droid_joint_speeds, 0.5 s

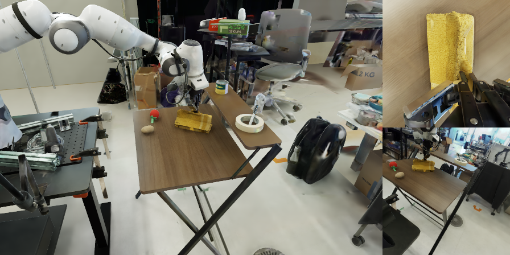R joints 7 69 1 -55 9 130 35, 797 138 90, 10 15 -98, 53 83 18, 9. Camera 554 -936 670, 17 83 -52, 98 -20 0

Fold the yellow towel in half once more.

[-0.06, -0.02, 0.08, -0.07, 0.06, 0.12, -0.08, 1.00]
